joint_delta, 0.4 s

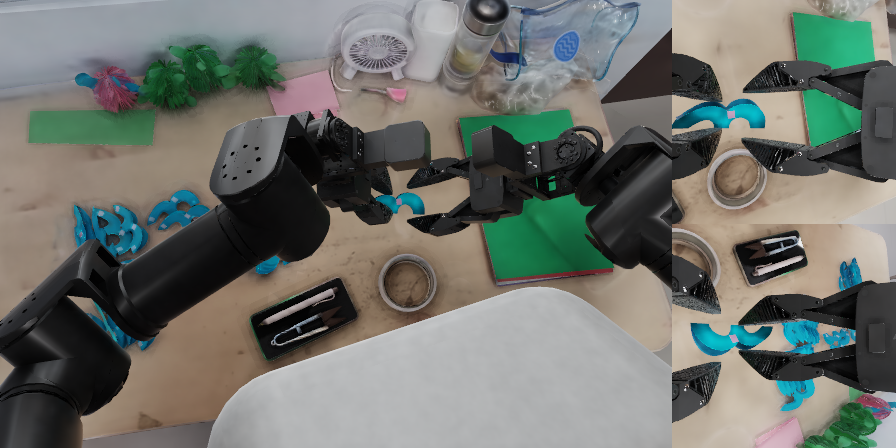R joints -18 -49 38 -108 -12 25 54, 382 -96 121, 7 71 -71, 100 -9 0, 49. L joints -37 20 -59 -104 -20 58 -70, 386 -57 124, -4 -47 -88, -100 8 0, 26. Camera 151 34 920, 25 -2 -97, -6 -100 0

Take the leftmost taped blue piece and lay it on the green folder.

R497510506512504500498451 L500500500500500500500499
